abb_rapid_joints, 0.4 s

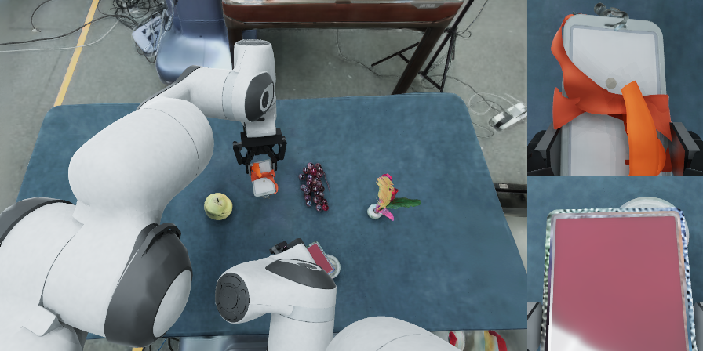R joints 6 -2 29 -160 -51 143 96, 317 -114 85, 23 -43 -87, -87 -49 1, 82. L joints -18 44 -4 -79 -9 101 110, 576 -9 107, -42 -4 -91, -14 99 1, 54. Camera 226 -27 851, 40 1 -91, 2 -100 -1
T_ROB_R: MoveAbsJ [5.6,-2.0,28.9,-160.1,-51.2,143.3,95.9], vmax, fine, tool0;
T_ROB_R: g_MoveTo 81.8;
T_ROB_L: MoveAbsJ [-17.6,44.4,-3.5,-79.4,-8.5,101.2,109.7], vmax, fine, tool0;
T_ROB_L: g_MoveTo 54.3;

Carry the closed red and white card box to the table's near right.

T_ROB_R: MoveAbsJ [0.5,-4.8,23.3,-160.8,-42.6,138.6,98.7], vmax, fine, tool0;
T_ROB_R: g_MoveTo 68.0;
T_ROB_L: MoveAbsJ [-20.0,30.7,-4.4,-102.4,-19.6,116.6,91.6], vmax, fine, tool0;
T_ROB_L: g_MoveTo 38.2;
